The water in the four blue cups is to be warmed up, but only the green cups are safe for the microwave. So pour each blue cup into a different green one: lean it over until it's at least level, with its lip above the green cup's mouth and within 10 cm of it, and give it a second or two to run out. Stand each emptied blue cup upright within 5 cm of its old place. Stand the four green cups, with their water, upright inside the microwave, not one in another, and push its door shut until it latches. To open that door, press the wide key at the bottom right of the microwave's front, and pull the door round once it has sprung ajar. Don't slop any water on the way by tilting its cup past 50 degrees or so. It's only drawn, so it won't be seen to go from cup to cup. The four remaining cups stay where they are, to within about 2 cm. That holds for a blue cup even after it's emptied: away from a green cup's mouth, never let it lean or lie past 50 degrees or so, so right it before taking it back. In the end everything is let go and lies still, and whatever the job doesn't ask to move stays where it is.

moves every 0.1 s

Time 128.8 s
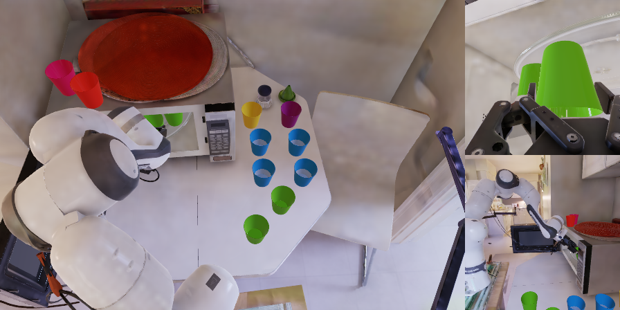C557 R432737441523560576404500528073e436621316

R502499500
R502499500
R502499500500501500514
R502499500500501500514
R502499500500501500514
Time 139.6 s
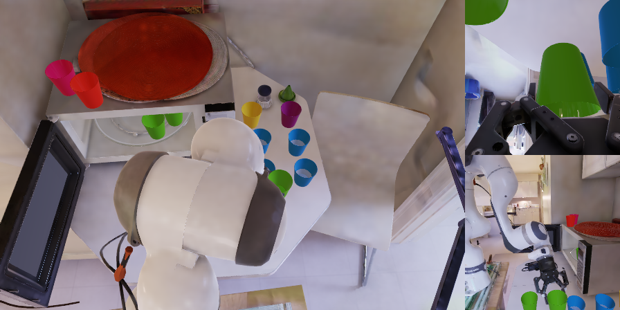C557 R531738383565572524468497595073e486599298

R411466492503490496490
R411476492502489495490
R414480493503490494490
R417483496504489494490
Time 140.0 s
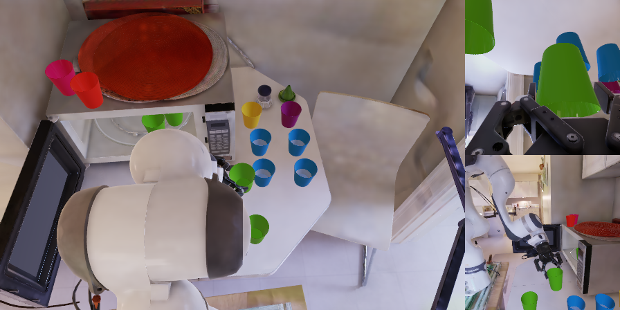C557 R502731385564569535456496590073e475596290

R418484498504488494490
R419485500504486495490
R419487502504484495490
R419488505505482495490
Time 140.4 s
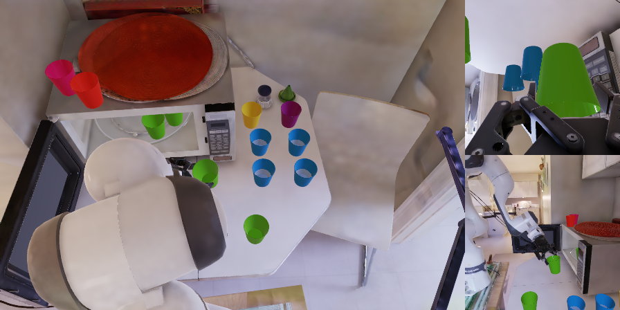C557 R476728386560563549441494580073e469596287

R418489508505480495490
R416490512505477495490
R415493516505474495490
R416497518504471495490
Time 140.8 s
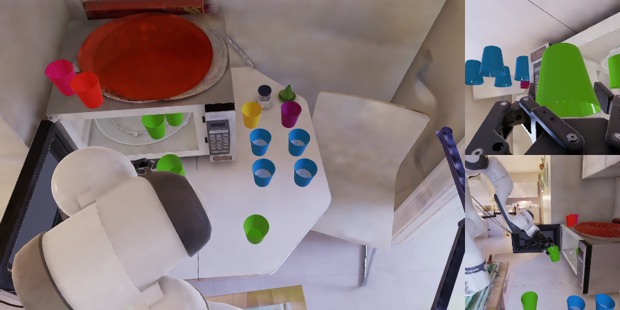C557 R450724389548557567422492562073e466597286

R417501519504470495490
R420503519503469495490
R421505519503468495490
R423505519502468495490
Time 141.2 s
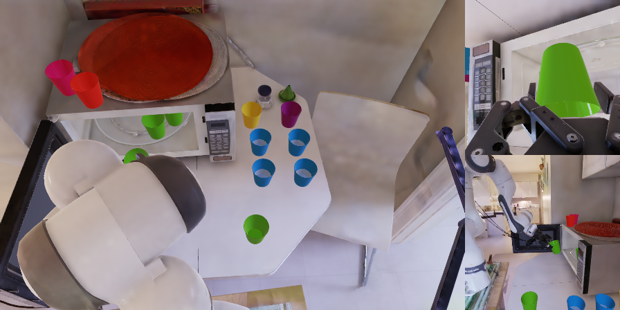C557 R426723394525551583405495532073e465598293

R423505518502468495490
R429506516502471496490
R434506514501473496490
R448507511500479497490
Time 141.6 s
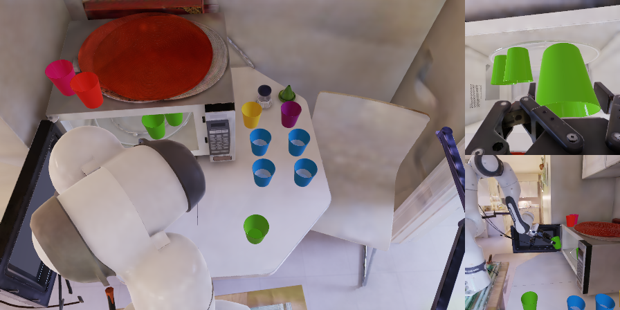C557 R408723398503546589400498505073e464600300

R459506509499484498490
R474506505497490498490
R485505502497494498490
R491504500497496498490
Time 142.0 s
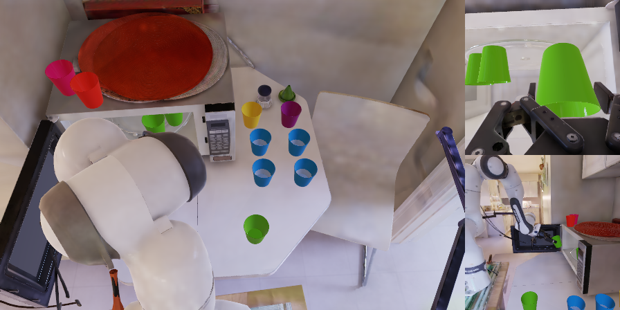C557 R399724401494545589400498494073e464603306

R494502499497497497490
R496502498497497497490
R496502498497497498490
R498501499498498498490
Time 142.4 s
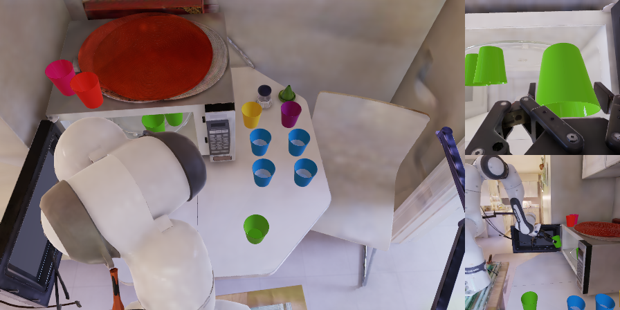C557 R398725400492546588400499492073e464603306

hold
hold
R502501500
R502501500
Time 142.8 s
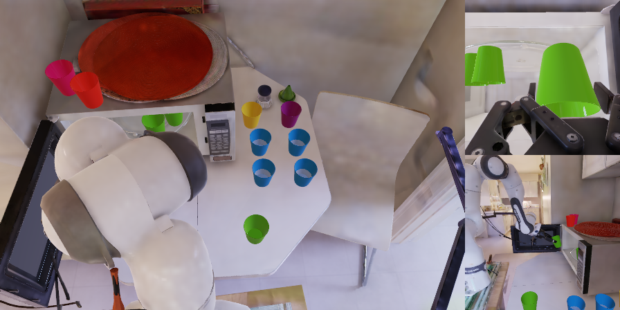C557 R397725400492547588400500490073e465603306

hold
hold
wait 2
R499502511
R498504523499500500490
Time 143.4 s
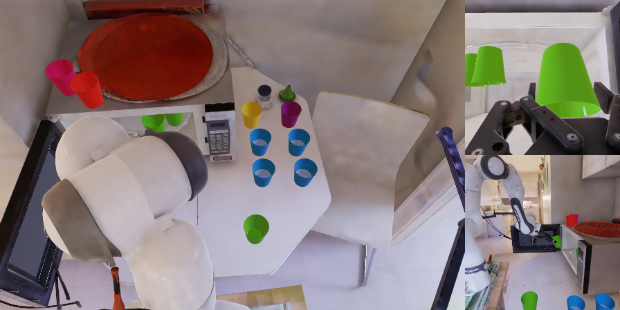C557 R398725401492547588400500491073e465603307

R496507538
R494511549498499500490
R493515555498498500490
R491518558497497500490
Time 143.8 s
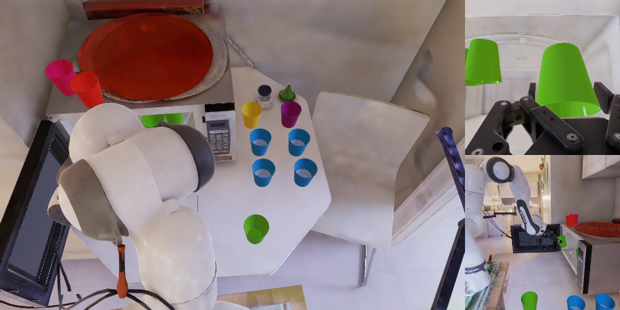C557 R397725413492548588400500491073e467607315

R490519558497497500490
R489519558498497500490
R488518557498497500490
R487518556498497500490
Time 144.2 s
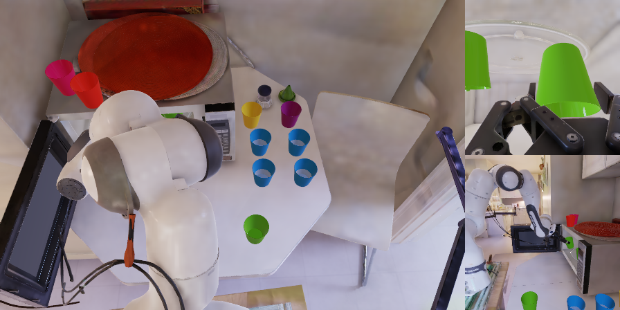C557 R396729430492550586400500490073e469615327

R487519550499497500490
R488519545
R488518535
R488517528
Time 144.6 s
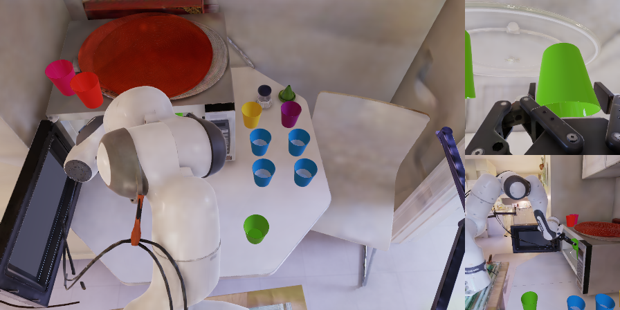C557 R395732441491551586401500490073e470623335

R489512518
R490508510
R491504504
R491502501
